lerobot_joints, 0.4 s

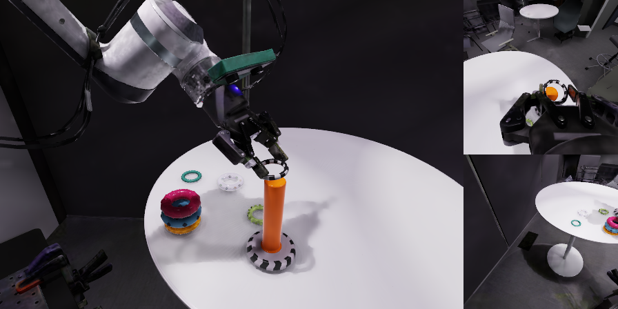R joints -5 6 -4 -130 -67 128 -55, 529 -236 226, 8 -77 -64, -100 -10 0, 60. Camera 189 -489 481, 60 63 -48, 72 -70 -2
{"j1.pos": -5.1, "j2.pos": 5.9, "j3.pos": -4.1, "j4.pos": -129.7, "j5.pos": -67.1, "j6.pos": 127.6, "j7.pos": -55.2, "grip.pos": 68}

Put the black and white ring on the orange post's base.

{"j1.pos": -5.5, "j2.pos": 7.6, "j3.pos": -4.3, "j4.pos": -128.1, "j5.pos": -67.1, "j6.pos": 127.9, "j7.pos": -56.4, "grip.pos": 22}
